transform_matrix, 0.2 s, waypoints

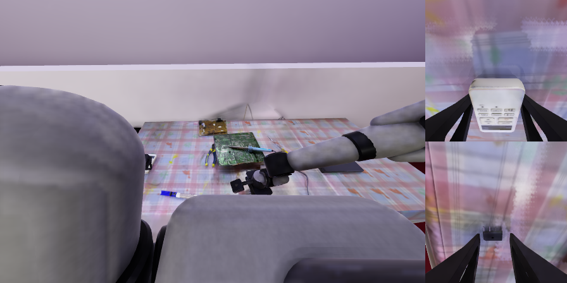R 270 -117 16, 0 -1 -100, 98 19 0, 39. L 385 411 16, 16 -1 -99, 6 100 0, 58. Base. Camera 60 60 547, 69 1 -72, 1 -100 0
right matrix: -0.192 0.981 0.004 0.270 0.981 0.192 -0.007 -0.117 -0.007 0.003 -1.000 0.016; gripper: 0.039
left matrix: -0.984 0.063 0.164 0.385 0.063 0.998 -0.007 0.411 -0.164 0.003 -0.986 0.016; gripper: 0.058
base: 0.000 0.000 0.000

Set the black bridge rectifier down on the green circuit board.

right matrix: -0.191 0.982 0.002 0.269 0.982 0.191 -0.006 -0.117 -0.006 0.001 -1.000 0.012; gripper: 0.040
left matrix: -0.985 0.063 0.163 0.385 0.063 0.998 -0.007 0.410 -0.163 0.004 -0.987 0.016; gripper: 0.042
base: 0.000 0.000 -0.001
